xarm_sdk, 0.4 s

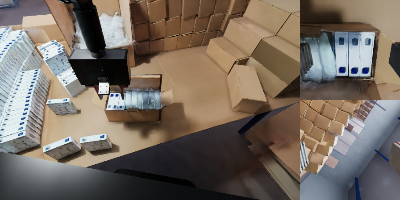R 434 -441 464, 77 63 -12, -26 47 84, 70. L 386 180 172, 0 0 -100, -17 99 0, 66. Base. Head 10 52. Camera 105 9 539, 61 9 -79, 16 -99 1
right.set_servo_cartesian([433.9, -440.9, 464.1, 98.3, 31.6, 133.9])
right.set_gripper_position(850)
left.set_servo_cartesian([385.9, 180.4, 171.5, -179.9, -0.2, -170.3])
left.set_gripper_position(800)
base.move(0.0, 0.0, 0.0)
head.move(9.9, 52.0)

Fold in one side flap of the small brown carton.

right.set_servo_cartesian([432.2, -394.7, 428.9, 108.7, 28.9, 145.8])
left.set_gripper_position(789)
base.move(-0.1, -0.2, 0.0)
head.move(9.9, 51.9)
